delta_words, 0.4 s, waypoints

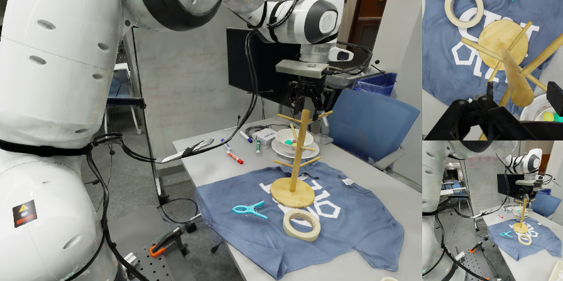R 288 304 663, -1 100 -1, -60 0 80, 65. Camera 637, -3 50 87, 100 5 0

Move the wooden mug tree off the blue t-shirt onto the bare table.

R left 2 up 1 near 5 tipaway 0 open 1
